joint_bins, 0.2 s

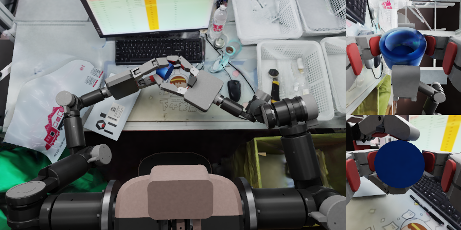R joints -165 -104 -103 83 -45 -85 26, 541 49 189, 56 83 -3, 83 -56 0, 61. L joints -115 -108 72 -74 -66 78 -6, 544 25 183, 39 -92 1, 0 0 100, 60. Camera 84 12 1121, 26 -1 -97, -2 -100 0

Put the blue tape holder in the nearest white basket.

129 128 129 128 128 129 128 113 128 128 128 128 128 128 128 108
